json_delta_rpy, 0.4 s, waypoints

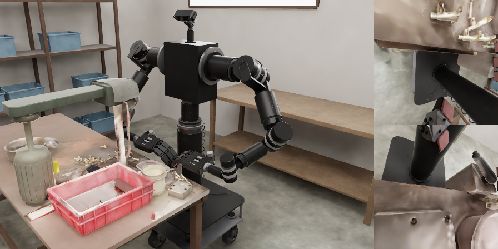R 282 -16 39, -89 42 -16, 43 72 -55, 117, tips -37 84 168, 65 209 226, 63 236 200, 63 255 168. L 263 285 38, -86 -49 -14, -49 72 49, 117, tips -31 -92 164, 52 -217 211, 47 -242 185, 46 -261 153. Base. Camera 1496 1412 924, -67 -66 -34, -71 71 0

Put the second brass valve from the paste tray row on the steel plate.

{"right": {"position": {"x": -0.7, "y": 8.4, "z": -0.7}, "rotation": {"roll": 0.0, "pitch": 0.1, "yaw": -0.2}, "thumb": {"thumb_x": -0.2, "thumb_y": 0.3, "thumb_z": -0.7}, "index": {"index_x": -2.9, "index_y": -1.1, "index_z": -0.8}, "middle": {"middle_x": -5.1, "middle_y": -4.0, "middle_z": -3.1}, "ring": {"ring_x": -3.6, "ring_y": -5.3, "ring_z": -4.0}}, "left": {"position": {"x": 1.4, "y": -8.4, "z": -0.4}, "rotation": {"roll": 0.0, "pitch": 0.0, "yaw": 0.5}, "grip": 0.95, "thumb": {"thumb_x": 0.1, "thumb_y": -0.2, "thumb_z": -0.2}, "index": {"index_x": -2.2, "index_y": 0.9, "index_z": -0.5}, "middle": {"middle_x": -7.5, "middle_y": 4.7, "middle_z": -2.7}, "ring": {"ring_x": -4.4, "ring_y": 4.8, "ring_z": -2.9}}}
